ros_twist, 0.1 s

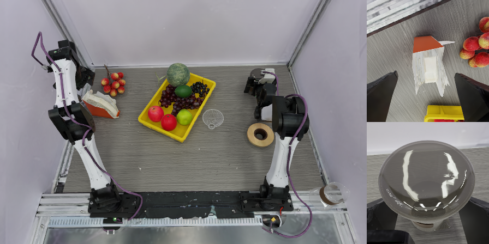R 570 -352 71, 99 -8 -12, -8 -100 0, 83. L 453 464 180, 20 36 -91, 93 -36 6, 84. Camera -170 -1 952, 50 2 -86, 0 -100 -3

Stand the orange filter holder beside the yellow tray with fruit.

right_twist: {linear: {x: 0.005, y: 0.003, z: 0.002}, angular: {x: -0.02, y: 0.00, z: 0.02}}
right_gripper: {position: 0.084}
left_twist: {linear: {x: 0.004, y: 0.002, z: 0.007}, angular: {x: 0.01, y: -0.02, z: 0.00}}
left_gripper: {position: 0.084}
